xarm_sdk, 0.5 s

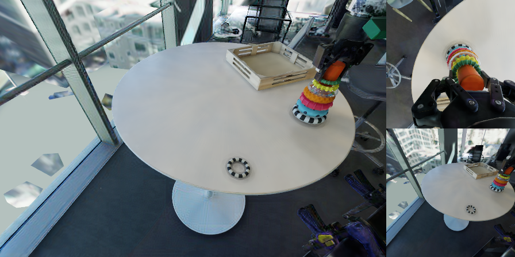R 515 -96 149, -2 -1 -100, 33 94 -1, 63. Camera 276 493 443, 60 -33 -73, -48 -88 1
arm.set_servo_cartesian([514.6, -95.7, 148.7, -179.2, -1.2, 160.5])
arm.set_gripper_position(606)

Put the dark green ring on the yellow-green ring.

arm.set_servo_cartesian([509.4, -95.5, 147.4, -179.5, -0.9, 160.5])
arm.set_gripper_position(218)
